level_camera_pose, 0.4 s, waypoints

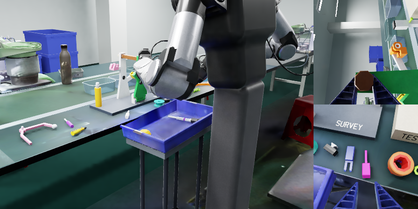R 165 413 1428, -61 74 30, 45 1 90, 28. L -59 249 1340, -5 -1 100, 0 100 1, 24. Camera 473, 0 33 94, 100 -1 0
R541603607439574530545501590028 L485562585495499600500600501024

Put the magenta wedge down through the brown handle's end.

R534612610439573531545500589032 L485562585495499600500600501000
